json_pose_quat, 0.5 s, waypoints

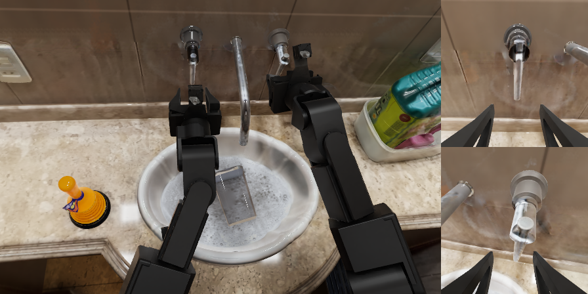R 879 -106 269, 89 16 -43, 20 -98 3, 46. L 846 86 251, 99 3 -12, 3 -100 2, 54. Base. Camera 429 108 794, 46 -12 -88, -6 -99 10
{"right": {"position": [0.879, -0.106, 0.269], "rotation": [0.038, -0.842, -0.093, -0.530], "gripper": 0.046}, "left": {"position": [0.846, 0.086, 0.251], "rotation": [0.003, -0.748, -0.017, -0.663], "gripper": 0.054}, "base": [0.000, 0.000, 0.000]}

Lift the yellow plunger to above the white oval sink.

{"right": {"position": [0.772, -0.122, 0.270], "rotation": [0.094, -0.835, -0.149, -0.522], "gripper": 0.057}, "left": {"position": [0.709, 0.160, 0.207], "rotation": [0.013, -0.738, -0.007, -0.674], "gripper": 0.077}}
